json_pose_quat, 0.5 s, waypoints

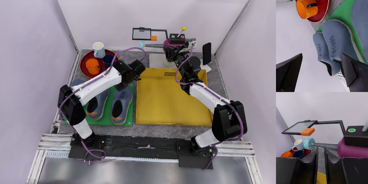R 451 -100 343, 86 44 24, 50 -83 -25, 12. L 306 188 226, 59 41 -69, -51 -47 -72, 83. Camera -165 19 903, 50 2 -86, 7 -100 2
{"right": {"position": [0.451, -0.100, 0.343], "rotation": [0.286, -0.611, -0.064, -0.735], "gripper": 0.012}, "left": {"position": [0.306, 0.188, 0.226], "rotation": [0.338, -0.835, 0.387, -0.196], "gripper": 0.083}}

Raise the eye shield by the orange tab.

{"right": {"position": [0.454, -0.062, 0.315], "rotation": [0.256, -0.549, -0.131, -0.785], "gripper": 0.000}, "left": {"position": [0.306, 0.189, 0.225], "rotation": [0.339, -0.837, 0.384, -0.195]}}
